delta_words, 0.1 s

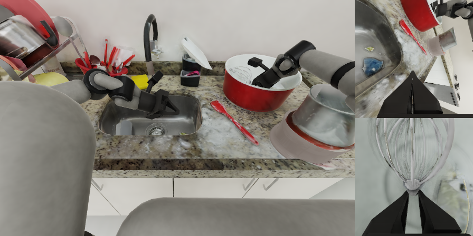R 344 421 598, -30 89 35, 77 0 64, 20. L -2 358 386, 83 53 19, 56 -72 -42, 0. Base. Camera 476, 0 71 71, 100 0 0

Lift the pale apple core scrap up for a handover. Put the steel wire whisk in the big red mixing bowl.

R left 2 down 14 near 1 tipaway 0 close 5 B500500500
